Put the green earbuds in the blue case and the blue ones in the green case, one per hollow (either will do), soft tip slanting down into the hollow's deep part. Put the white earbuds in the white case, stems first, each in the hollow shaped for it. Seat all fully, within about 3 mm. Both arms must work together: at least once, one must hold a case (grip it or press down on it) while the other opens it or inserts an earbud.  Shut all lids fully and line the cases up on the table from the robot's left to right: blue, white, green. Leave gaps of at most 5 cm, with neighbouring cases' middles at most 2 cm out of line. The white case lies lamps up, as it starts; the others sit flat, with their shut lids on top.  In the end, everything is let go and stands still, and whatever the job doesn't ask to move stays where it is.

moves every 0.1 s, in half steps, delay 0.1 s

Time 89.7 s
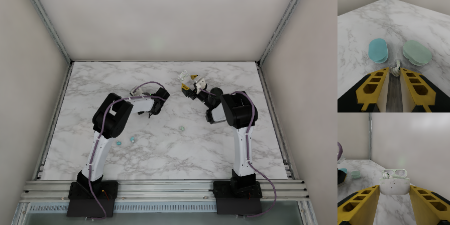C560 R521712420433492574573480565058 L454737402439556556570504571020

L503478511508498500500
L502486509506498502500
L502488509506498502500
L500492506506498502500
L499494504
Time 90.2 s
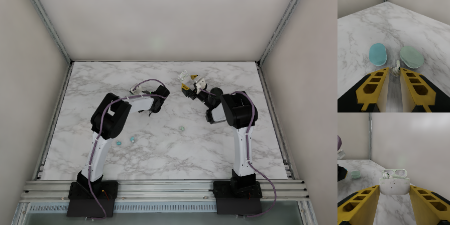C560 R521712420433492574573480565058 L454734404440555558570502571020

hold
hold
hold
hold
hold
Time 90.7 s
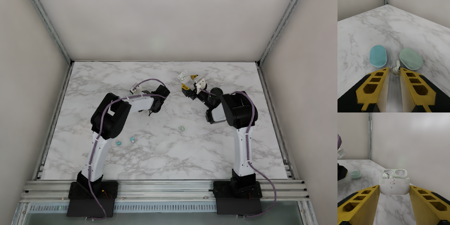C560 R521712420433492574573480565058 L454733404439554558570501572020

L500496492496500491500
L500490485492500483500
L498478470486500471500
L495470459479500458500
L493472446474500453500
L495482440469500449500
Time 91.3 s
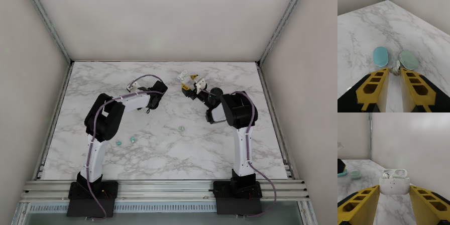C560 R521712420433492574573480565058 L453726402446562557568493573020

R481500486500494500490 L499494433465502450500
R461500470500488500490 L502500430461502449500
R439500451500484500490 L504504430462504451500
R422494440502478501490 L506504435465504455500
R411486434504476501490 L510506438468504459500
